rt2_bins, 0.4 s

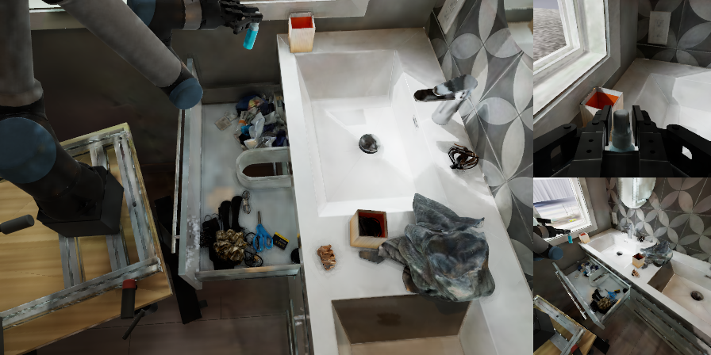R 475 389 200, 87 34 -35, 36 -93 -1, 19. Camera 453 -383 794, 4 45 -89, 100 -7 0

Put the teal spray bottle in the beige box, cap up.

0 185 168 133 151 74 170 254
